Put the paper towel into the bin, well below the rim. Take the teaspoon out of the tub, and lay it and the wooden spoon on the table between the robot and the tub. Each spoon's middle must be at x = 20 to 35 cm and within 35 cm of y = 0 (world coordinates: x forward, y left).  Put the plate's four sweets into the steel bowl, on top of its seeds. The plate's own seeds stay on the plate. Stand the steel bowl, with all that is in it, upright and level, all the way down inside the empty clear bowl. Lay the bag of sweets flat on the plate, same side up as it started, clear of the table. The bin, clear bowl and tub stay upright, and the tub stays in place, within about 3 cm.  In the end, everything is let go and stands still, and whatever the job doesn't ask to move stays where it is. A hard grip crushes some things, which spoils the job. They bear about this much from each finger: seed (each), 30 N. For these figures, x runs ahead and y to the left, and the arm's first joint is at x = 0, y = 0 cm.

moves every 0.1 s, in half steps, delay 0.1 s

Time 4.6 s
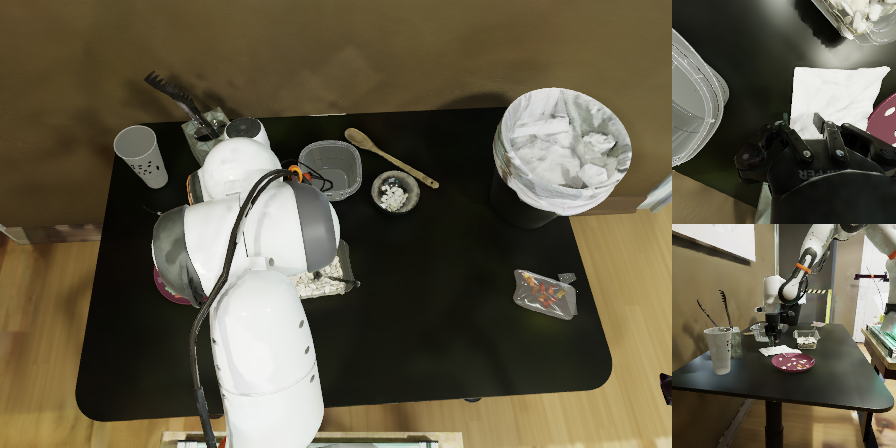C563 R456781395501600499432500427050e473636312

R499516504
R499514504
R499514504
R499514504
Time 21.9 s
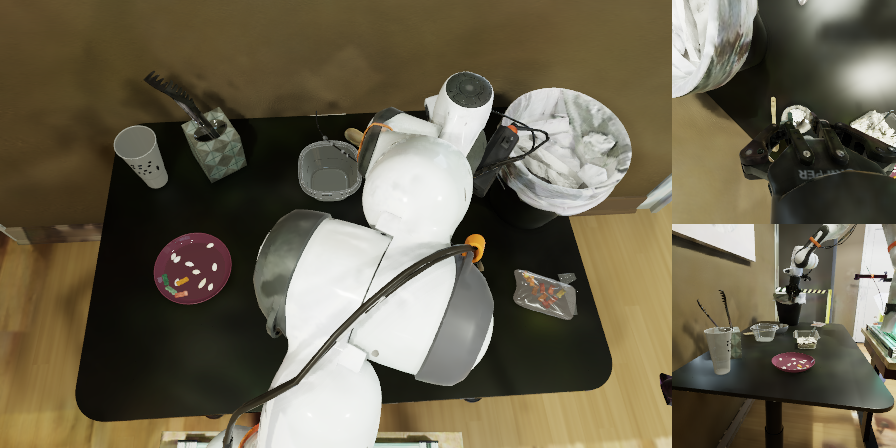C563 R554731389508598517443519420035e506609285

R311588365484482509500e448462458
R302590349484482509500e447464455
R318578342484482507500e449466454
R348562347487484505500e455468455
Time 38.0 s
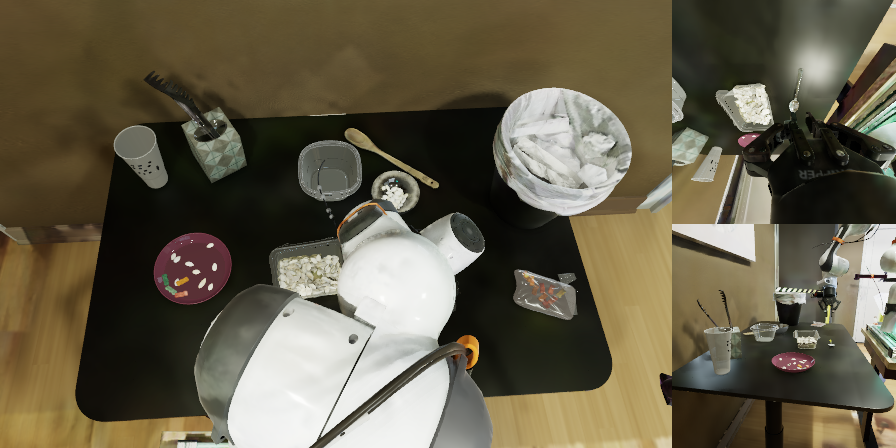C563 R511747325460592495512499401024e499597262

R415534598491486484500e519528572
R402542599494484482500e514532583
R387548600496484481500e504536591
R374552597496484481500e491540596
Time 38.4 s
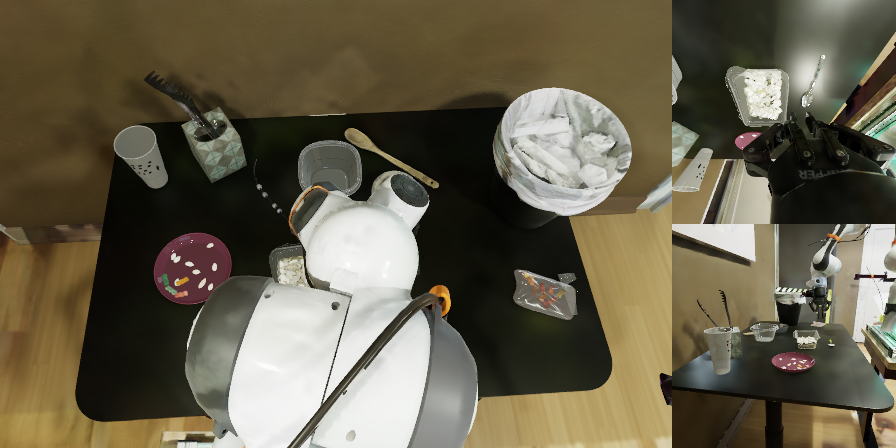C563 R496748337468594489522496403024e497599268

R361556592499482479500e475544601
R350560583501482478500e461548602
R340564575503482478500e445550600
R332568563505484479500e430552595
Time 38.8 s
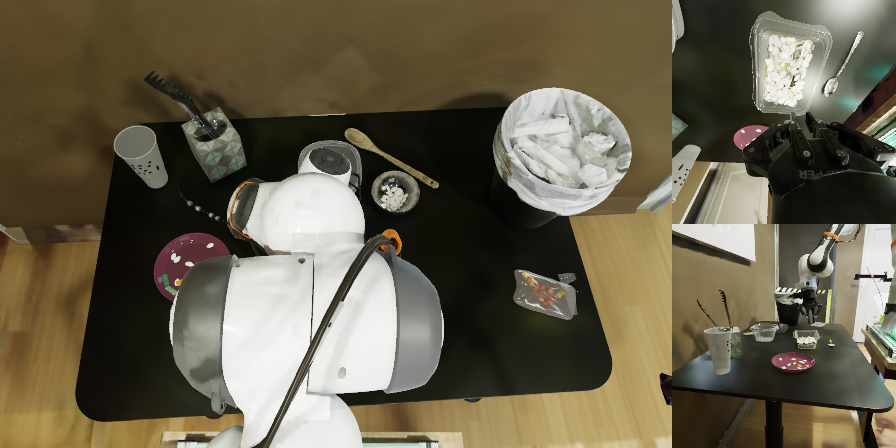C563 R473752348478597486533494406024e492602277

R329570552507484479500e417554588
R327572539511484478500e407556577
R330572527513484480500e399556567
R334570516515484481500e395556556
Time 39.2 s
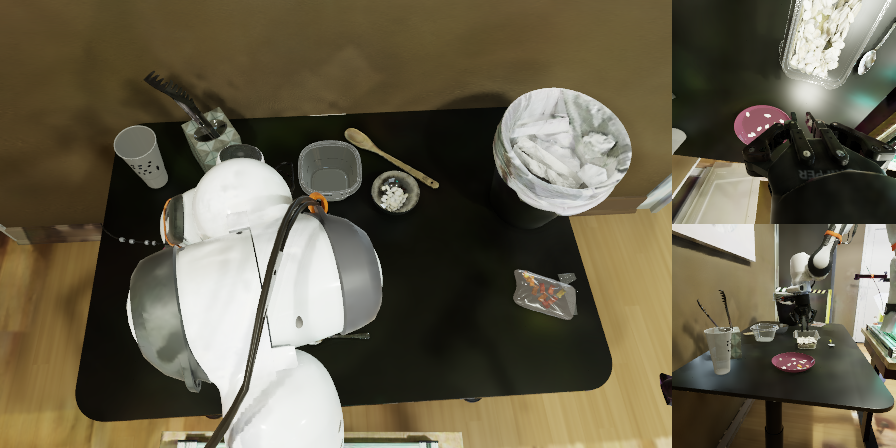C563 R446757353488598488543494410024e480607285

R342568508514484483500e394556544
R354566502516486485500e396554534
R369564497515488487500e402552527
R386560495515490489500e409550521
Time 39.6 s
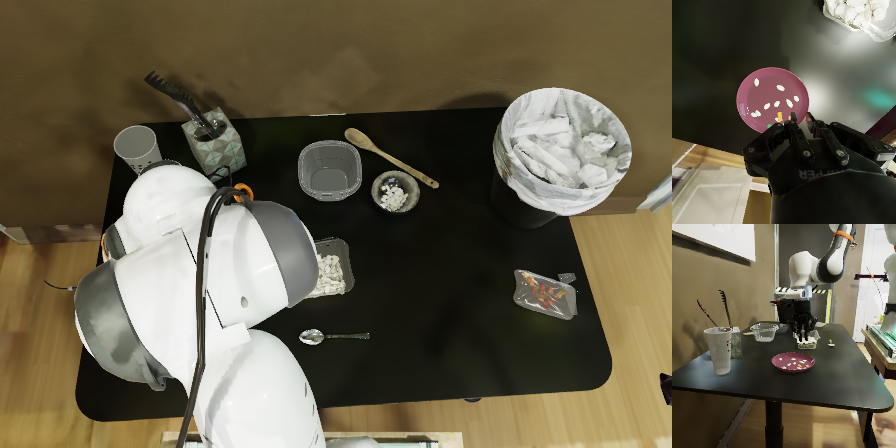C563 R420761351495600493551496414024e467611288

R409558496514492491500e421546515
R430552501512494492500e435542514
R456548506510496492500e449536515
R479542512508498494500e465532517
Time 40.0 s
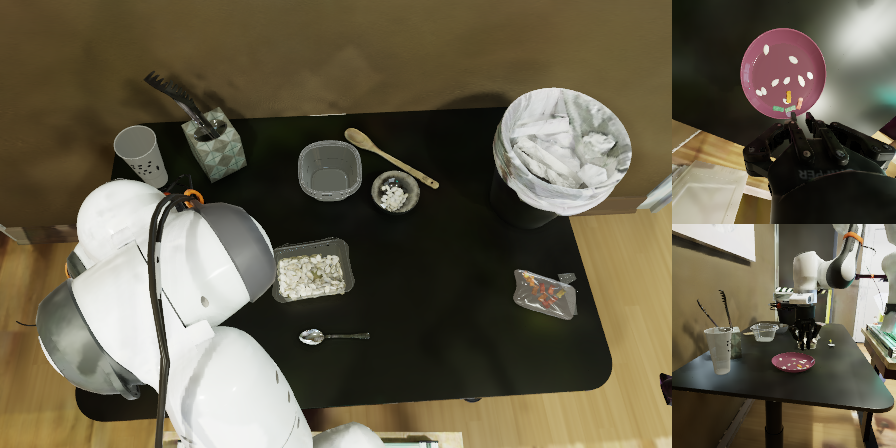C563 R405764347497600497556499417024e458614288

R495538515507502495500
R500538516505502495500
R501536515505502495500
R499536512505502495500
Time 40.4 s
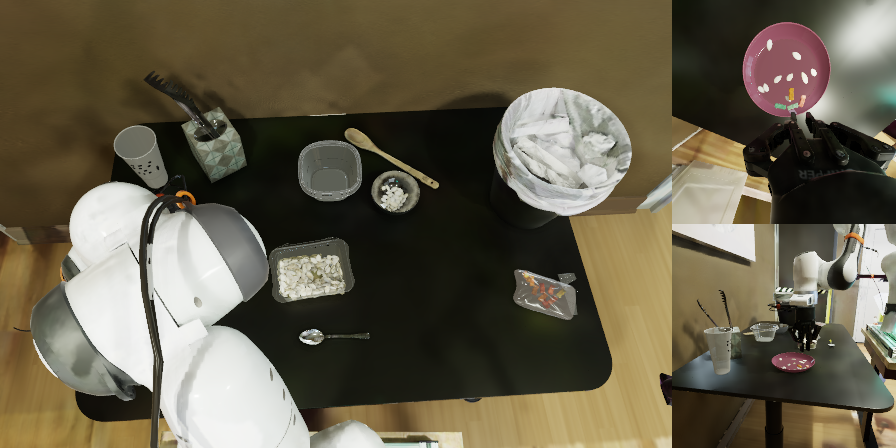C563 R404765347498600498557499418024e456615288

R498536510505502495500
R498534508
R497526505
R497514505
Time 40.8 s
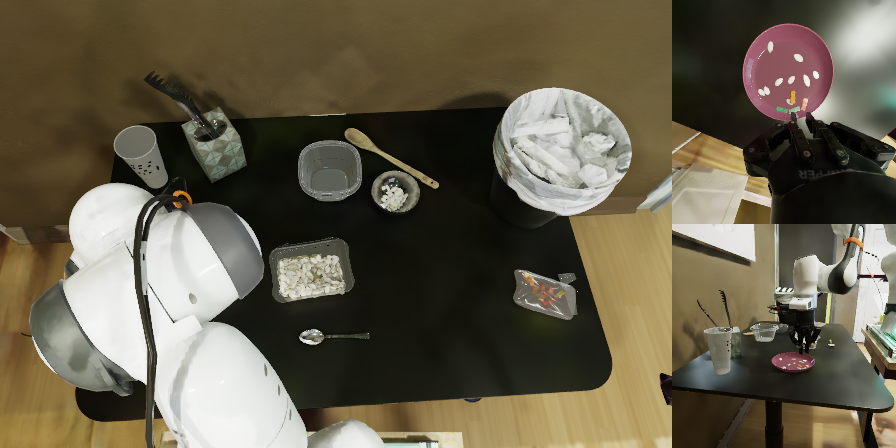C563 R404768348500600499557500418024e455617289

R499502504
R500494502
R502492500
R502492498
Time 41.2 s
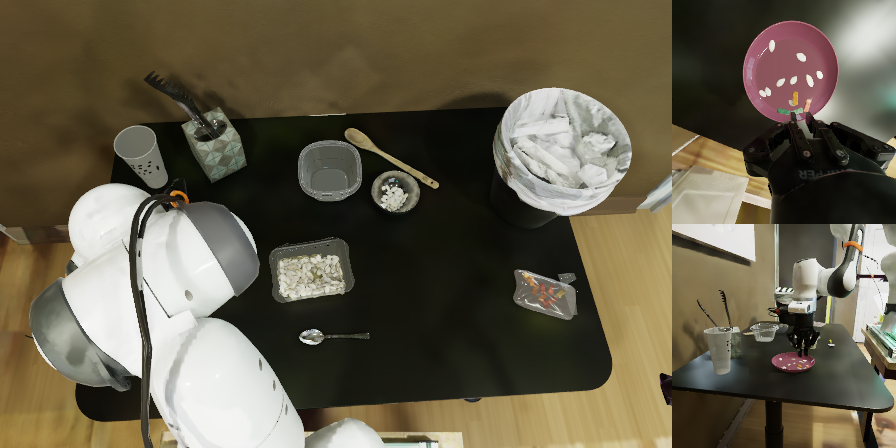C563 R403770349500600500556500417024e453619290

R503494497
R503494495
R503494495
R503494495
R503494495
R503494495
R503494495
R503496495
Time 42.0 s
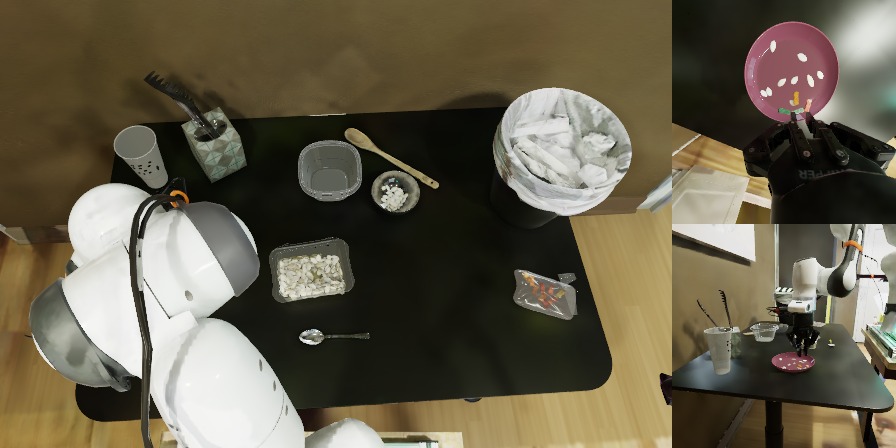C563 R403770350500600500556500417024e453619290

R503498495
R503500495
hold
hold
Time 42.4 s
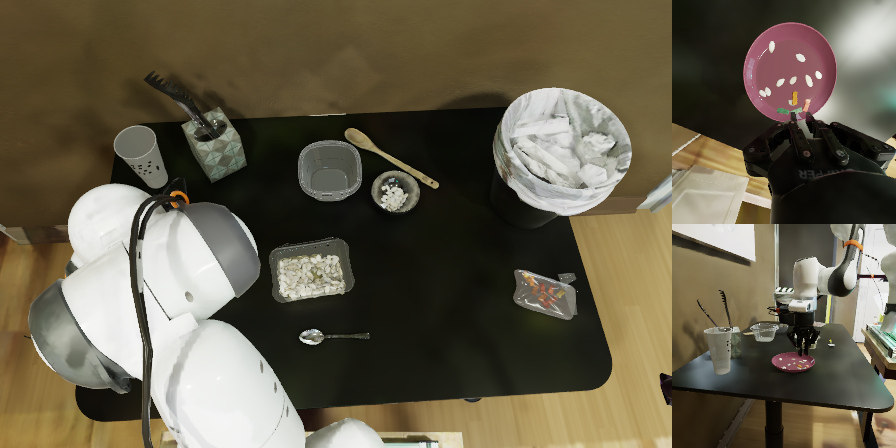C563 R404769349500600500556500417024e454618290

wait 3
R515520516500496500500
R527536527500494500500
R532542530500492500500
R530554531500492502500
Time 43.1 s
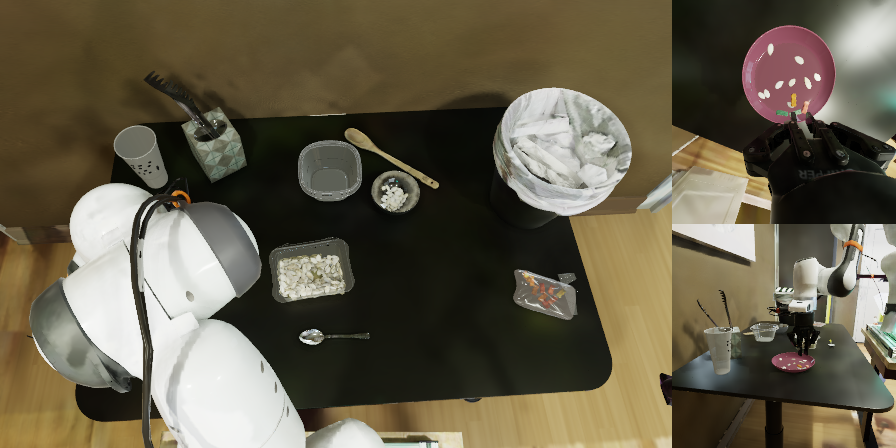C563 R407770350501600500556499417024e454619291

R522560532500492502500
R511560531501492504500
R504558530501492504500
R500552529503494505500
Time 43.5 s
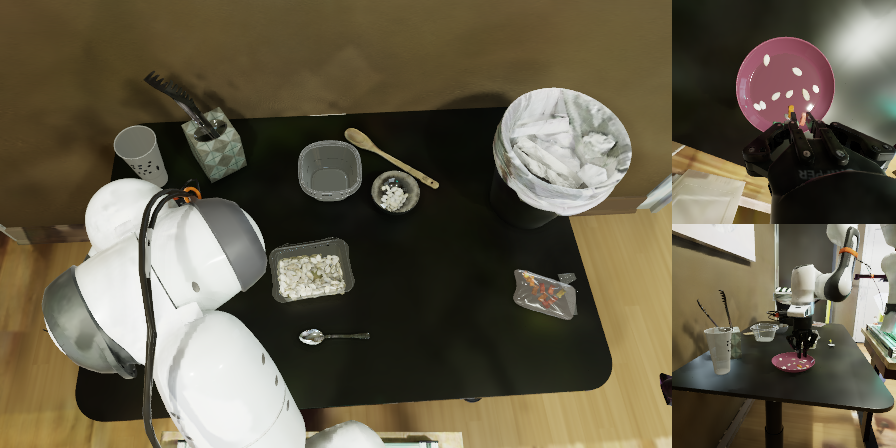C563 R410775351501600499557498418024e455621294

R498544528503494503500
R496542526503494503500
R494540525502494502500
R493540523502494502500
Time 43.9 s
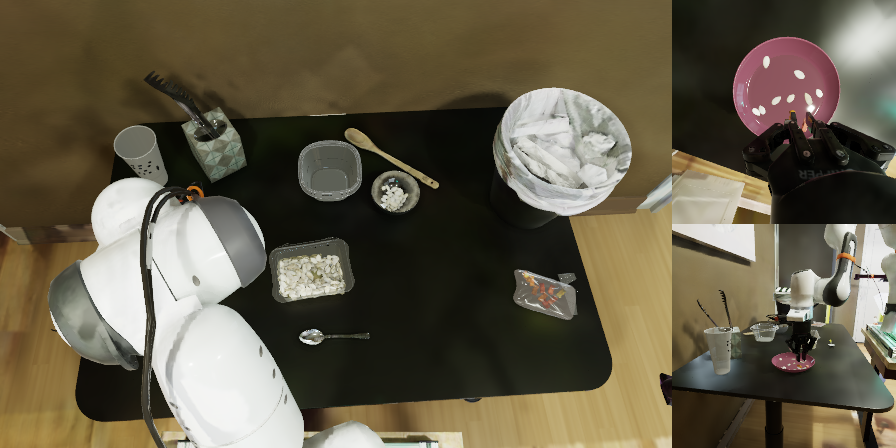C563 R411779352501600499558499418024e454624296

R493540523502494502500
R493536521503494503500
R495532521503496503500
R495526521503496503500
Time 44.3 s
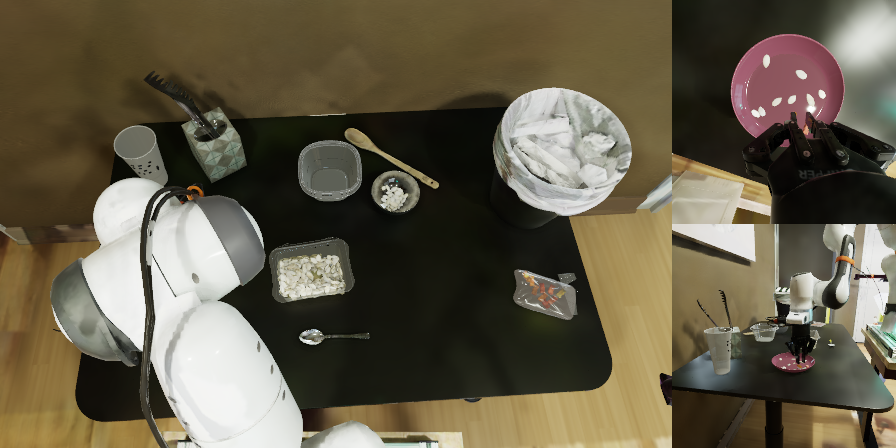C563 R411781352501600499558498418024e453625297

R496524520503496503500
R494522519503496503500
R494522519502496502500
R495520515
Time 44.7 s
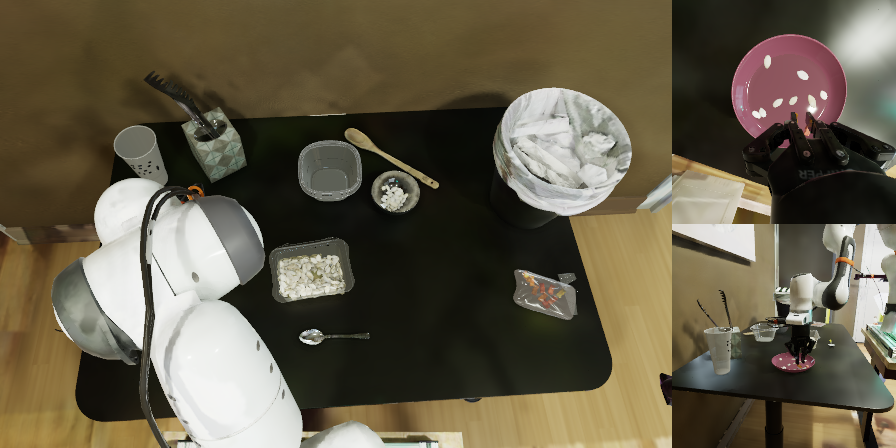C563 R411782353501600500558499419024e453627298

R495516511
R496510507
R499502504
hold
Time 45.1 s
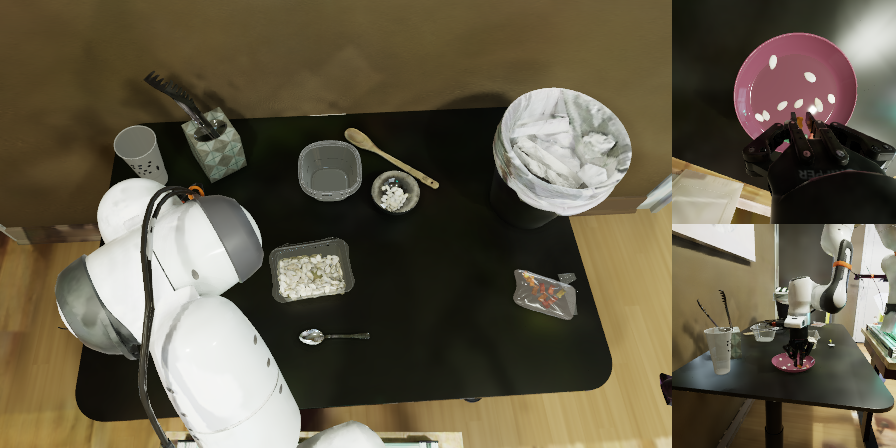C563 R410784355500600500559500420024e452629299

hold
R503498497
R503498497
R501498496
R501498496
R499498496
R499498496
R499498496
R501498496500500500477
R501498496500500500477
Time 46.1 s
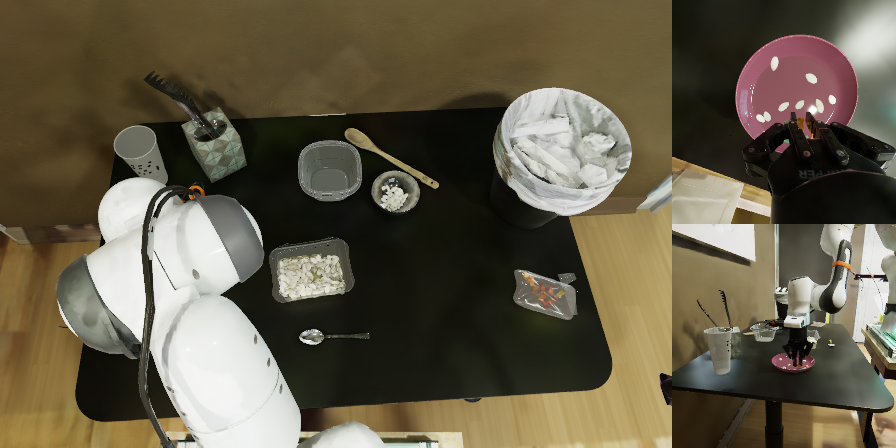C563 R410784355500600500559500420021e452629299

R499498496500500500479
R499498496500500500489
R499498496500500500492
R501498496500500500492
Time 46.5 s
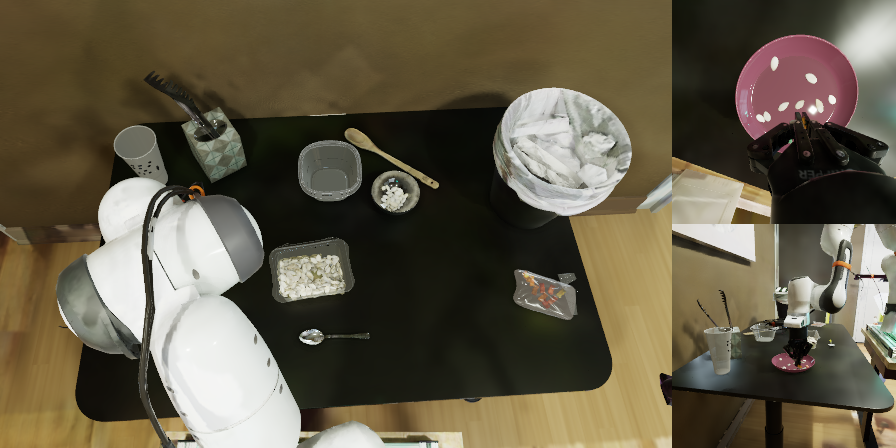C563 R410784355500600500559500420009e453628299

R501478496500500500492
R499458496
R501426496
R503396497
R506372493
R510360492
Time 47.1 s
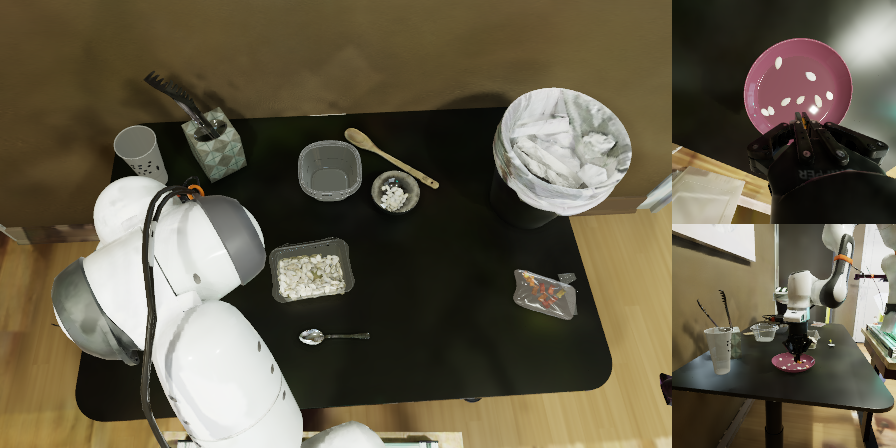C563 R409777356500600501560501420009e454624296

R513392489
R513430487
R513466487
R511490488
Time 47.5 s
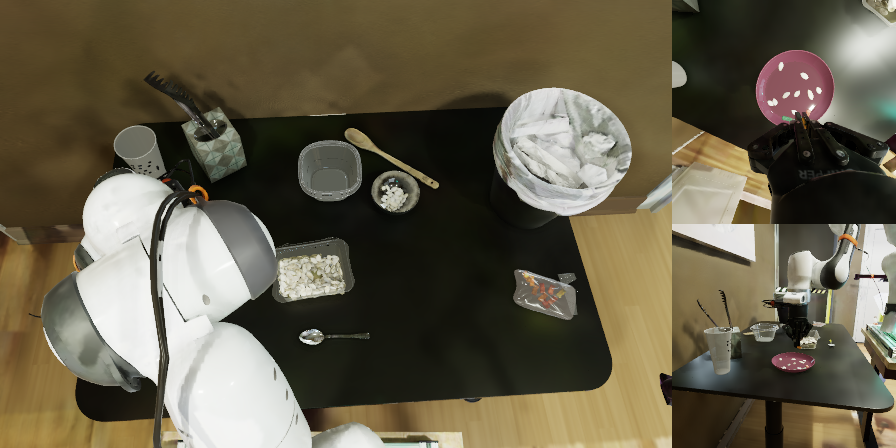C563 R409763356500600502560501420009e458615289

R508496492
R505494497
R502492500
R500492502
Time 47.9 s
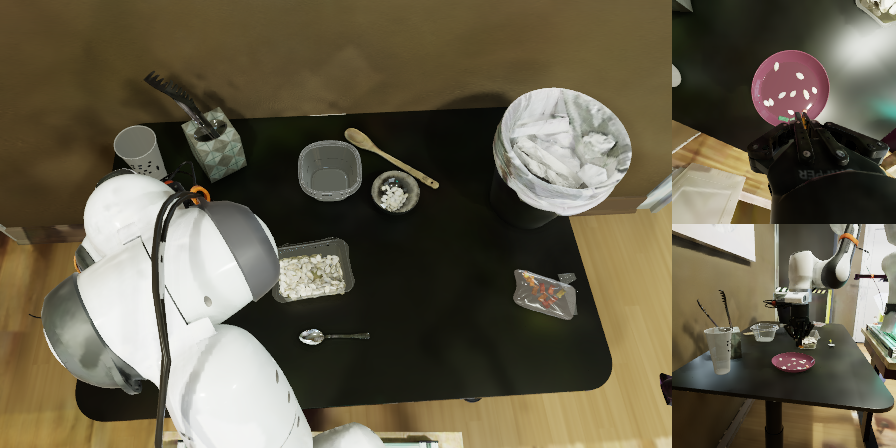C563 R410763354500600500559500420009e459615289

R500492502
R498494502
hold
hold
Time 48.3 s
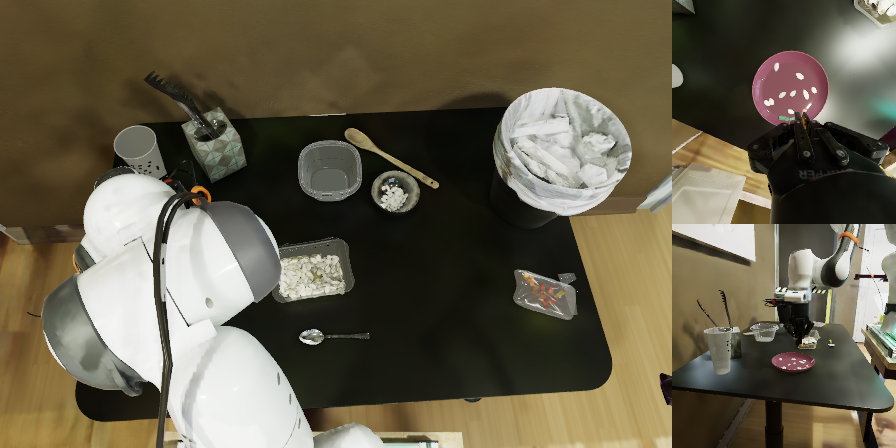C563 R410761355500600500559500420009e459614288

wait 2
R513502517500502500492e505504507
R551500563500512500492e519510523
R613496626500524500492e541522546
R689492690500536500492e569536569
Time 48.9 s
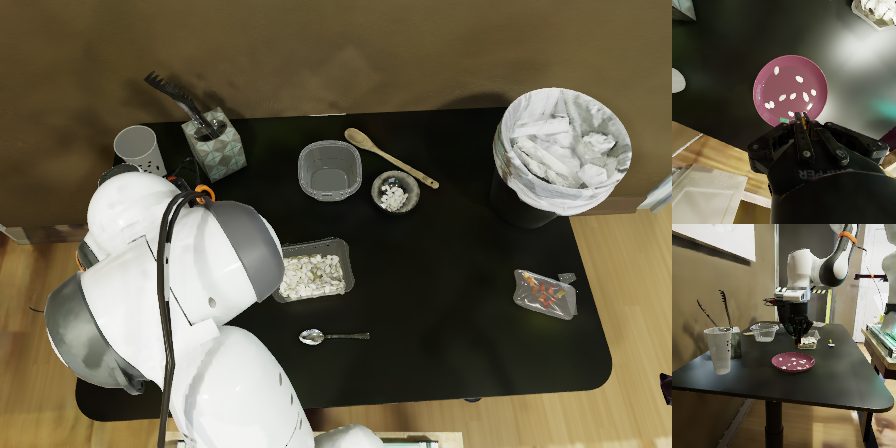C563 R414761358500600500557500418009e461614289

R659500661500528500492e556536562
R712506681500534500492e572550573
R764510682498542500492e589562579
R704516642498534500492e567556566
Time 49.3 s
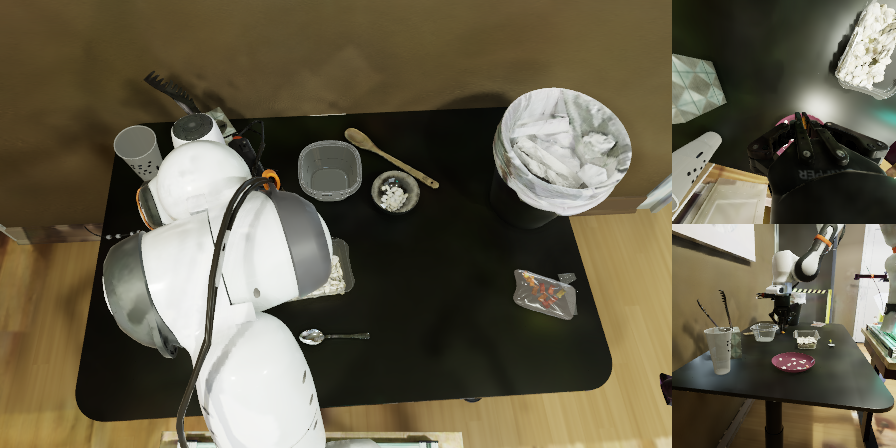C563 R449756385500600500539500408009e475617297

R767512642500538500492e591566568
R676518595500526500492e558554550
R738514590500532500492e581562549
R788510577500536500492e601566545
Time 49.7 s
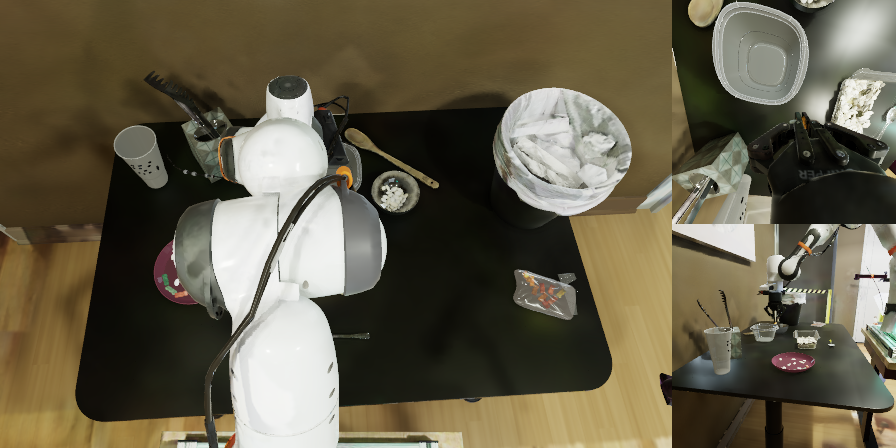C563 R486754400500600500521500402009e488622302

R729512560500528500492e580558536
R747512541500528500492e588560530
R714514525498524498492e578558526
R666516519498520498492e558554523
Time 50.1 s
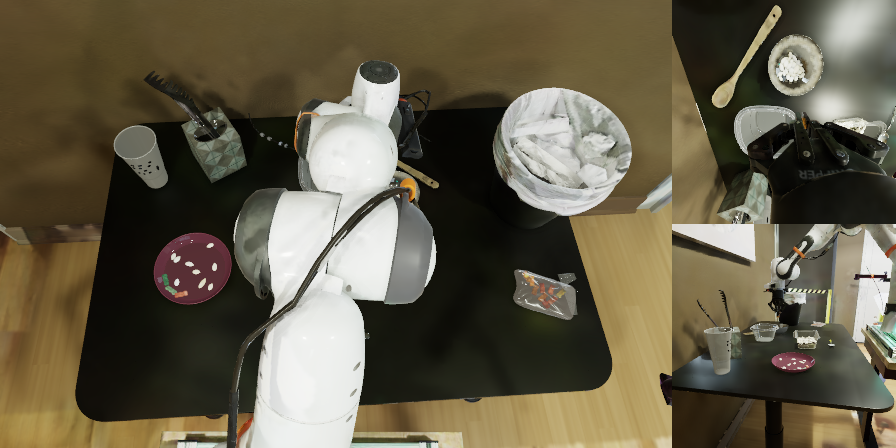C563 R522752405499600500507500400009e500626304

R600520518498512498492e534544522
R543524520
R505526522
R496524520
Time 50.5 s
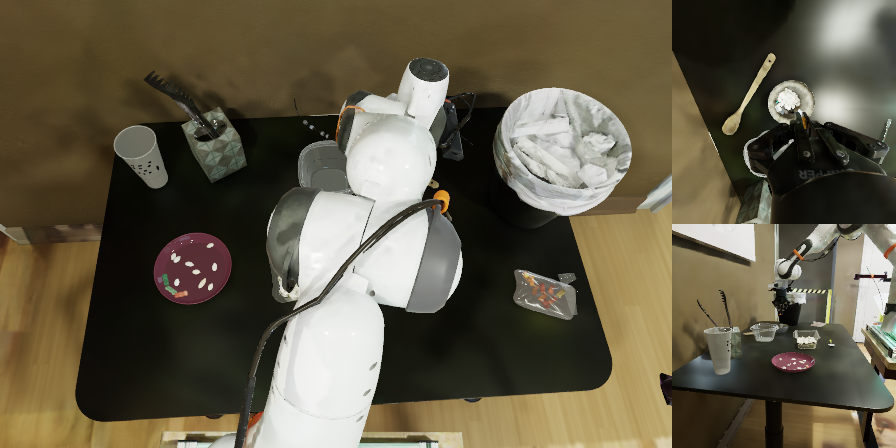C563 R539751405499600500500500400009e507629305

R498522516
R503520513
R508514508
R509508504
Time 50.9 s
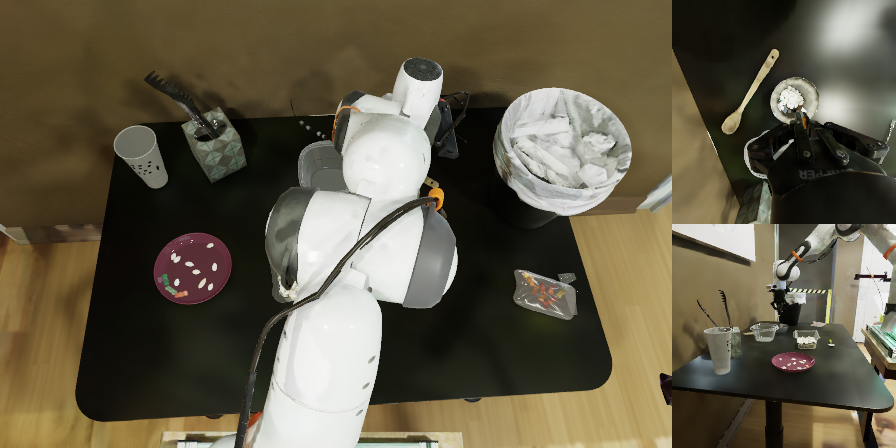C563 R538754407499600500501500400009e506632307

R506500499
R502496498
R498494498
R497496497
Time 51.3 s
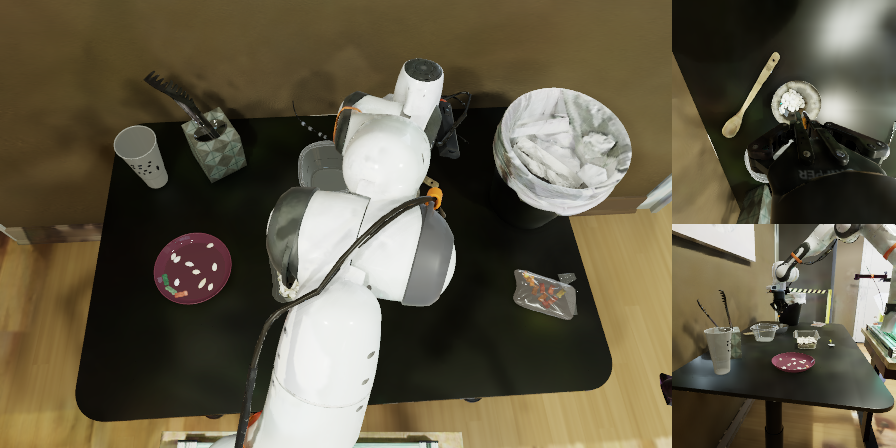C563 R539755407500600500500500400009e506633308

R497496495
R497498495
R499498496
R499498494
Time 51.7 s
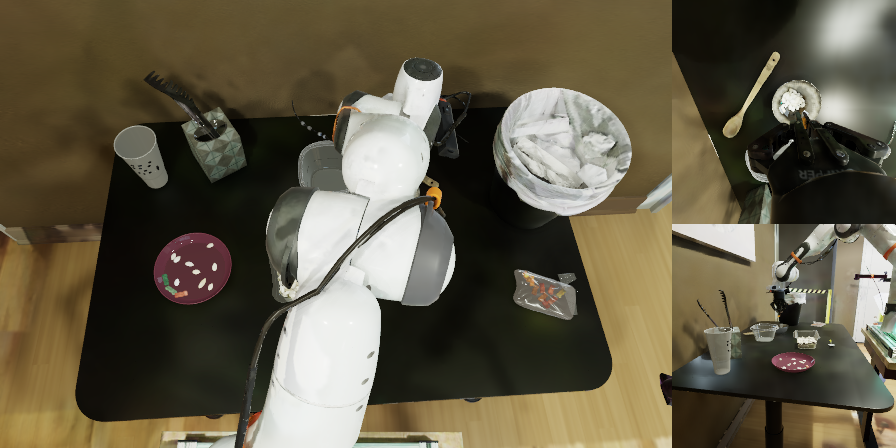C563 R539755408500600500500500400009e506634308

R499498494
R499498496
R505530495e507512506
R518600492e521552523
R528668486e535592537
R533686489e540608540
R527646500e534590532
R520586513506496499492
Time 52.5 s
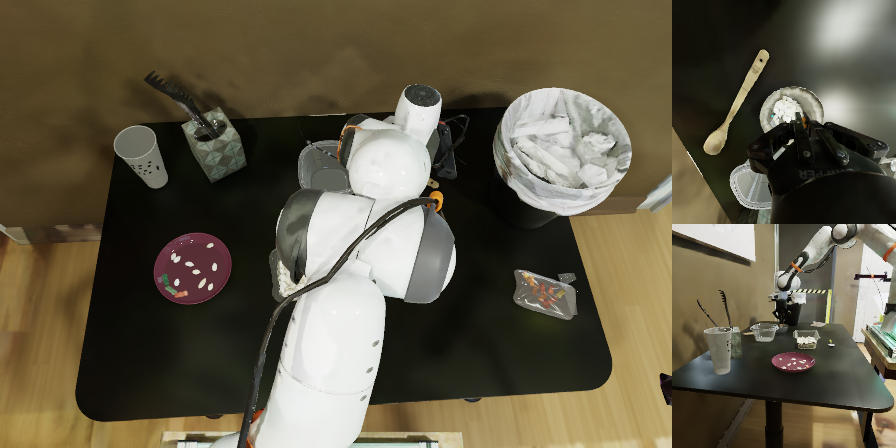C563 R541776402500600497497497400009e508641311

R512530527508494500492
R508500530508494500492
R506494528508494500492
R506498520506494499492
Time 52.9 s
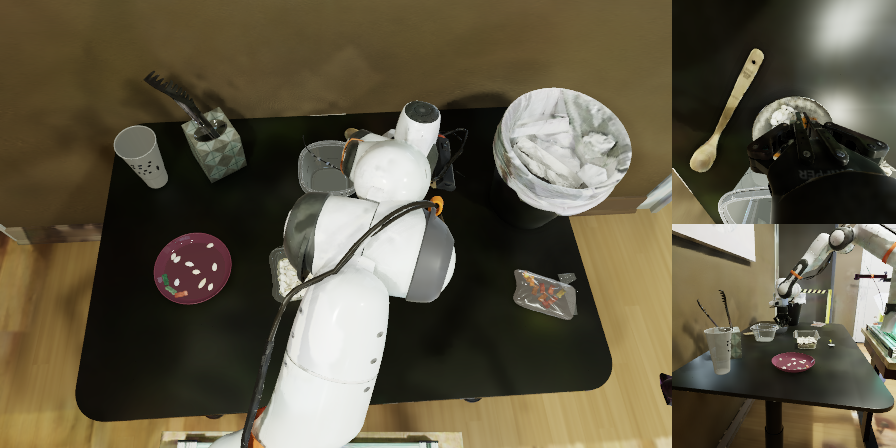C563 R542780403500600498497498400009e510646313

R508504512504494499492
R506508508
R503508503
R500508502
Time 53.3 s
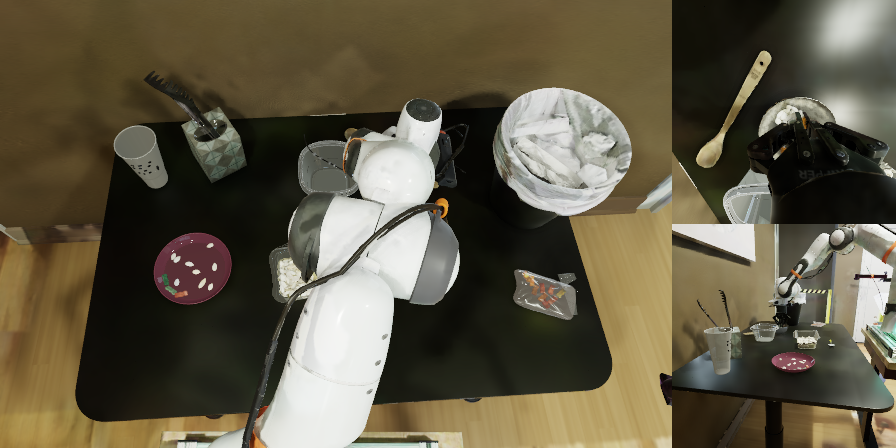C563 R543779405500600500499500400009e511646313

R498508502
R498504502
hold
hold
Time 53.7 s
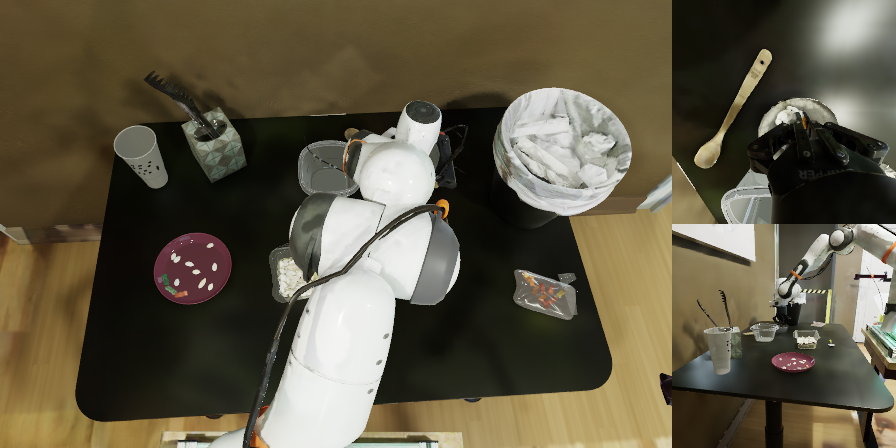C563 R543780405500600500500500400008e511647313

hold
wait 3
R500500498500500500515
R500500498500500500515
R500500498500500500514
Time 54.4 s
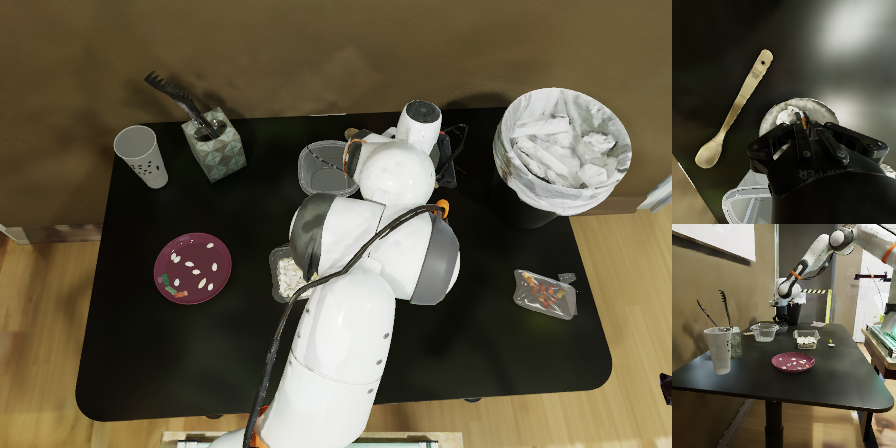C563 R543780405500600500500500400018e511647313

R500500500500500500505
R500464498
R500430498
R500384498
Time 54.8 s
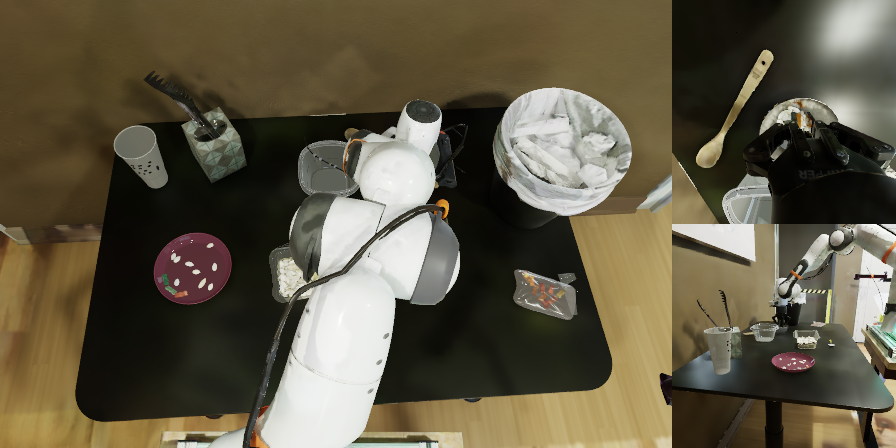C563 R543779406500600501500501400023e511646313

R498346491
R494324482
R490318471493500503500
R487370464493500503500
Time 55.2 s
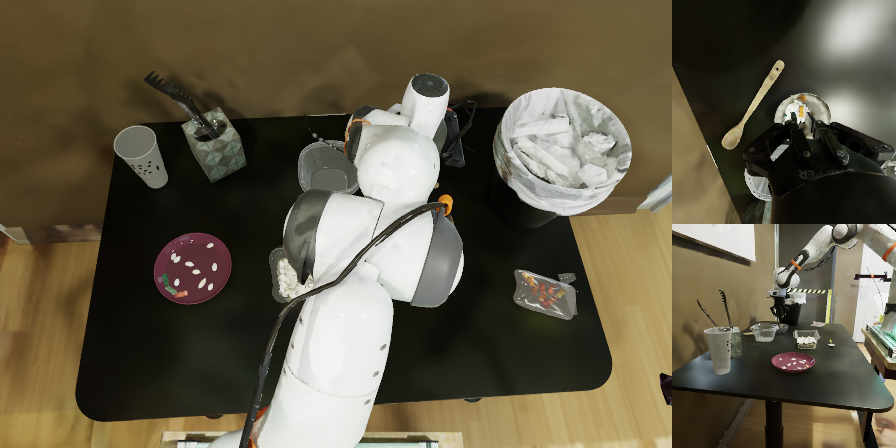C563 R544760410501600503500503400023e510638309

R486424462493500503500
R487472464493500503500
R489498467493500503500
R490504471495500503500
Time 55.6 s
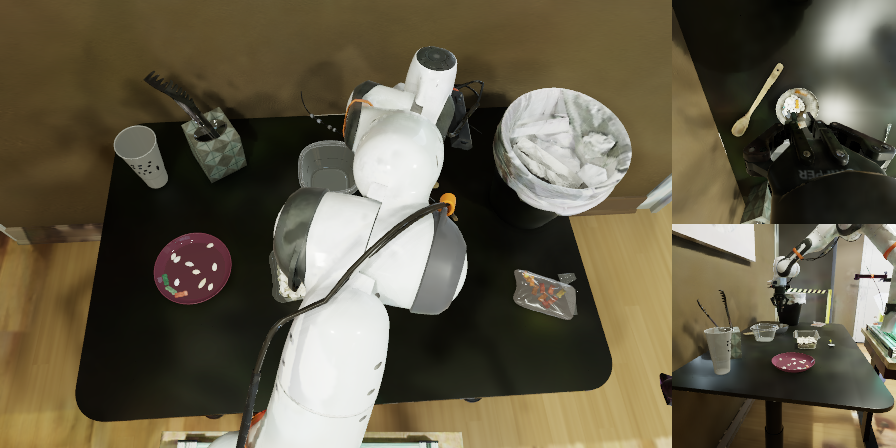C563 R544747408501600502500502400023e508630305

R491498477
R494492482
R496488489
R498488491
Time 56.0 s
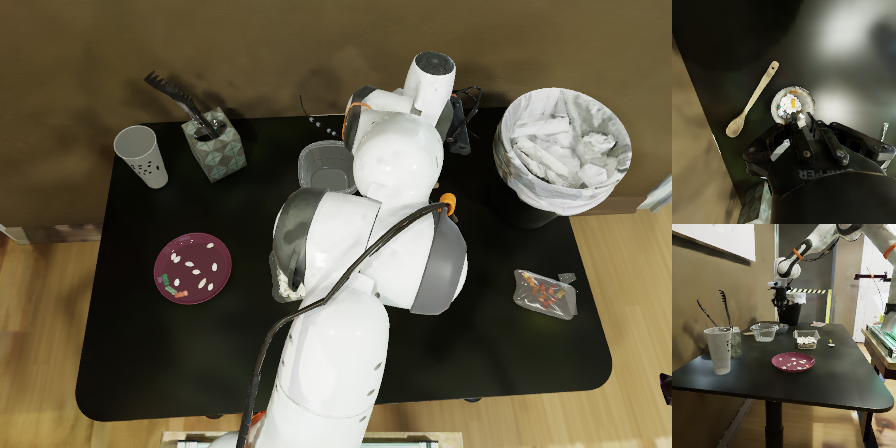C563 R543749406500600500500500400023e508630305

R497490495
R498496498
hold
hold
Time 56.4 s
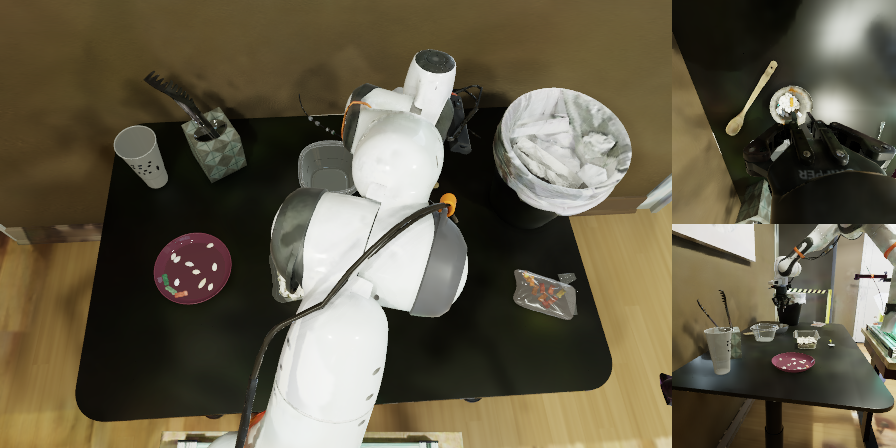C563 R543747405500600500501500400023e508628304

R500504502
R500504502
R499502504
R499502504
R499502504
R501502504
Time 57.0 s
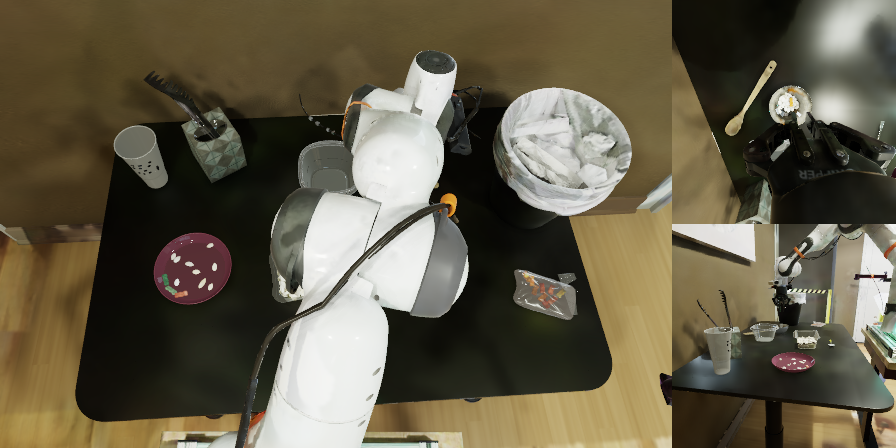C563 R543747405500600500500500400023e508628304

R501502504
R482506506e493502505
R432512511498492500500e474500508
R355524515498482500500e446494512
R266538511497468497500e411486513
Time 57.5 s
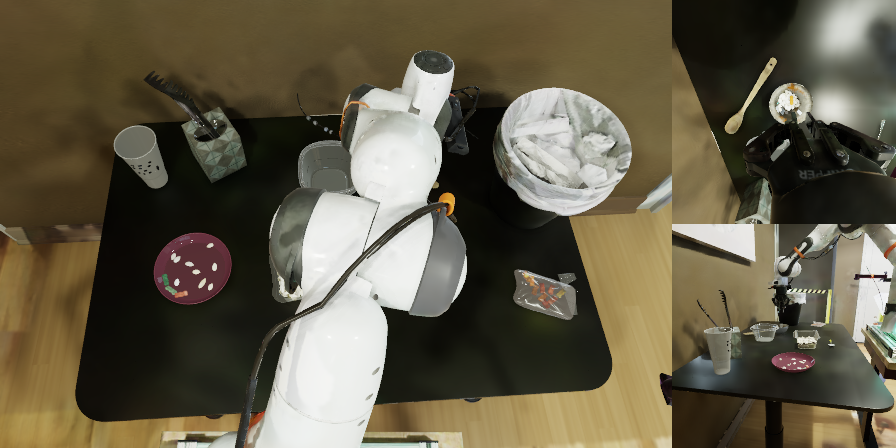C563 R539748405499600500502500400023e506628304

R188548491497458497500e379478508
R261534485499470496500e403478501
R240534454501468494500e392470488
R221532417501462494500e385462472
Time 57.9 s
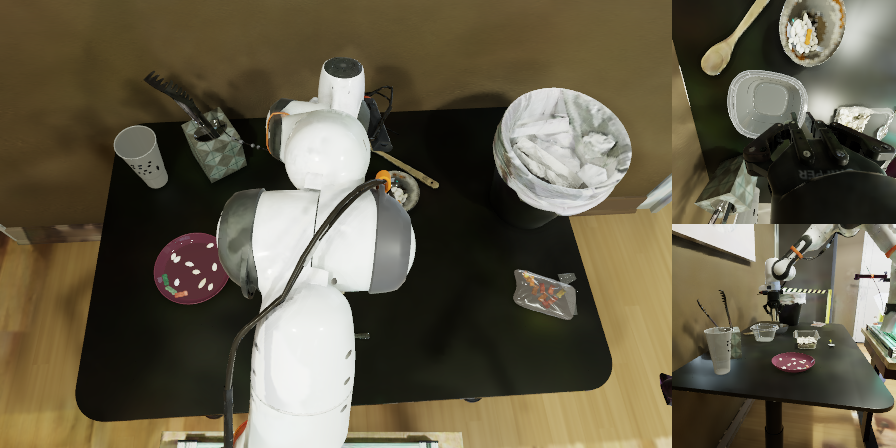C563 R497755406498600496523497403023e492627307

R295520425501472494500e414466472
R257524388502464492500e396462460
R243528350504458493500e387460446
R313518376504468493500e416464453
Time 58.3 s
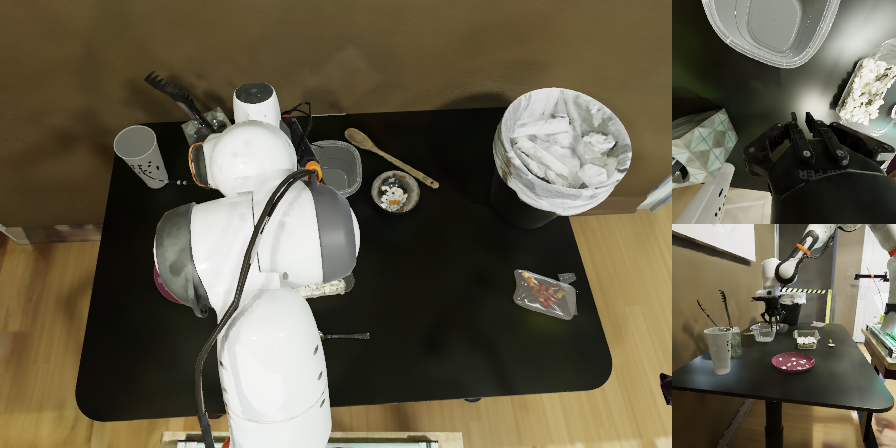C563 R457761393499600494542495409023e476625304

R302520343504464493500e411464441
R315518321504460493500e413462431
R320520300506456493500e415462423
R339516296506458493500e421464421
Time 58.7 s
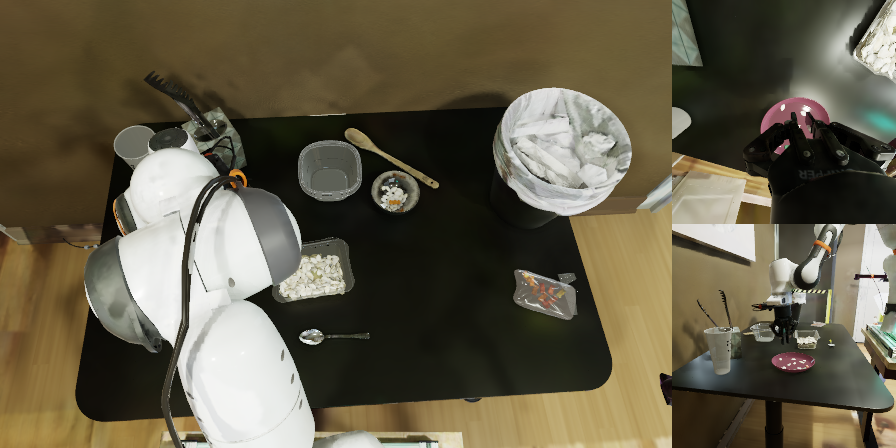C563 R419768364502600492563493423023e460621296

R380508323508466494500e439468427
R433498380507478495500e465472445
R480490444509490498500e489478467
R504486491509498498500
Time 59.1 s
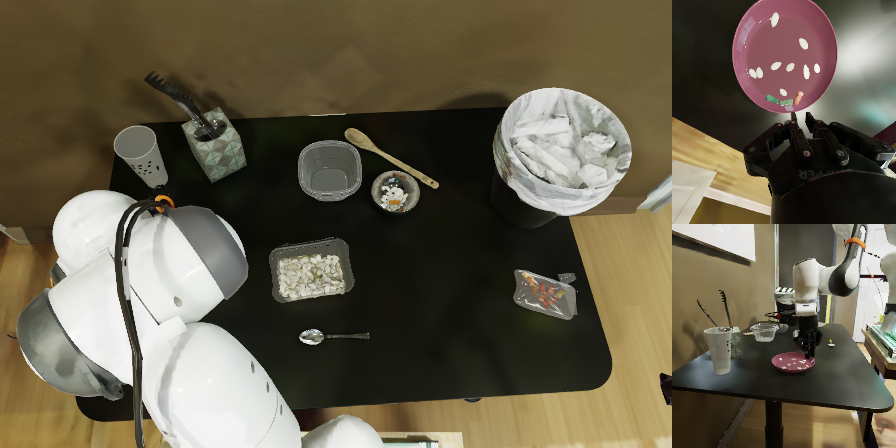C563 R402771341505600492574491434023e451619288

R514486511508500500500
R511486515508502500500
R508488512508500500500
R504488509508500500500
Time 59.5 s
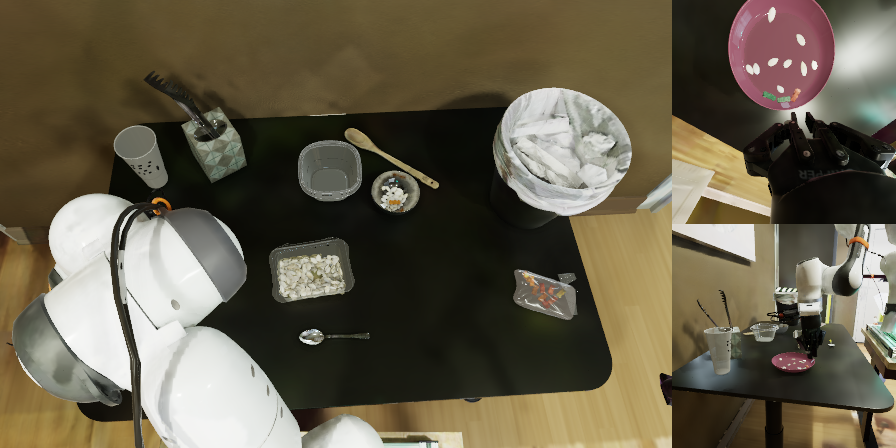C563 R403770340505600493575492434023e451617287

R503490505506500499500
R502492502
R502496500
hold
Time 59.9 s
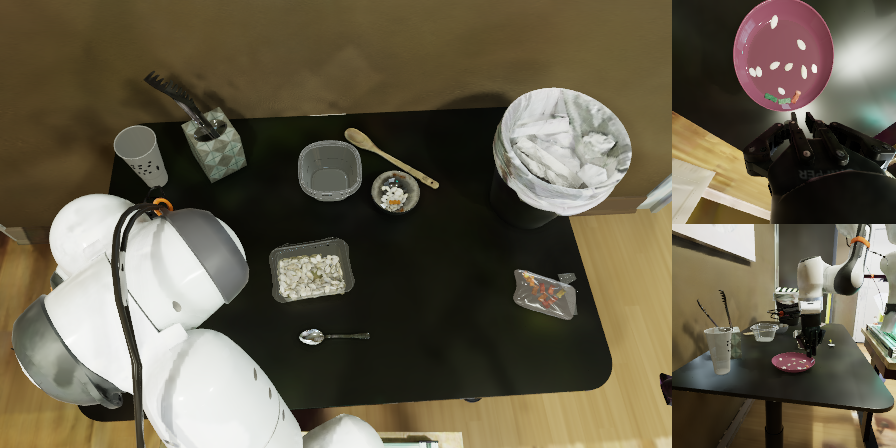C563 R403769341505600495575493434023e451617287

hold
hold
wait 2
R513520515500514500500
R527536527500526500500
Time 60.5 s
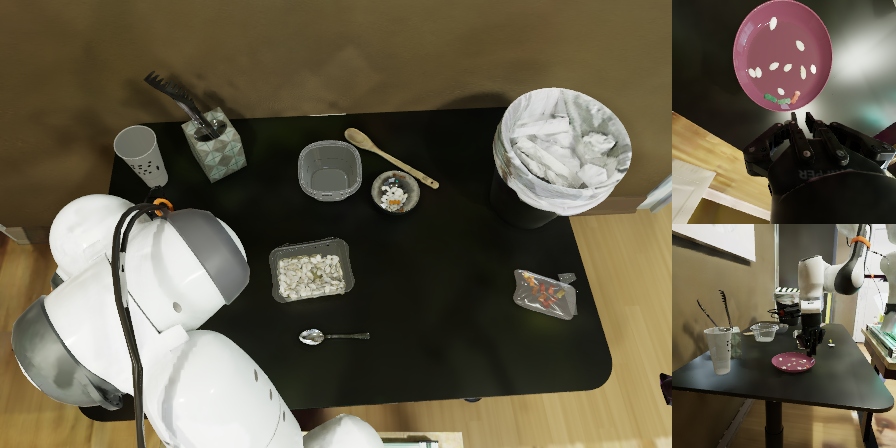C563 R404769341505600496574494433023e452616286

R527538527498524500500
R523552524498520500500
R512556519498514502500
R504558517498512502500
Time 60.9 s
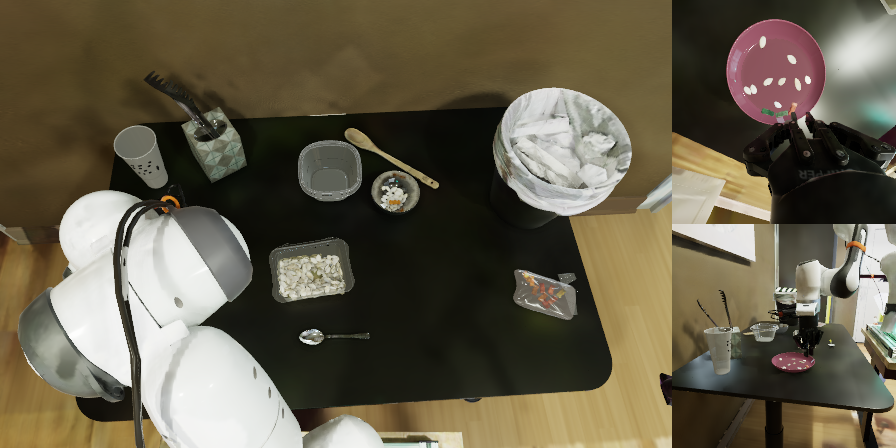C563 R410773344506600496567493426023e452618289

R498554518497510503500
R496548520497508503500
R494542519497508503500
R492534517497506503500
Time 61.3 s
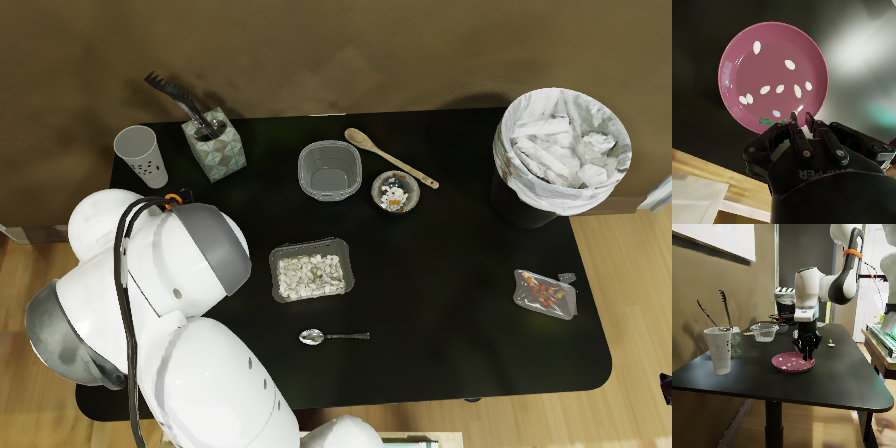C563 R412777345506600496565493424023e451621291

R489532512497506503500
R488534510497504503500
R488536508
R488536508
